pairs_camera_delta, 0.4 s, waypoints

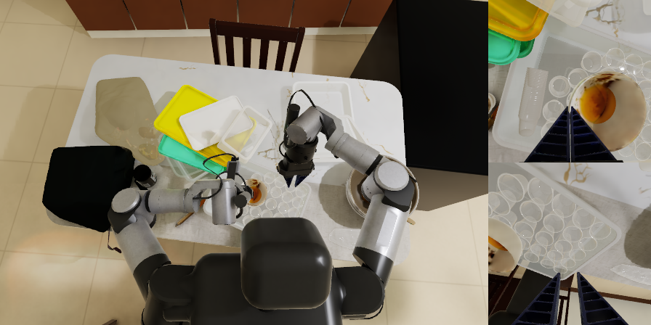R 171 79 1076, -7 62 78, 98 -11 17, 24. L -17 104 1103, 15 -4 99, 99 4 -15, 3. Camera 1204, 0 -32 -95

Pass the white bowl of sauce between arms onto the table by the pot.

R: position x=+2 y=-2 z=-1 rotation rx=+0.3 ry=+0.3 rz=+0.0 grip=-1 | L: position x=+80 y=-3 z=+1 rotation rx=+0.2 ry=+1.1 rz=+3.1 grip=-3
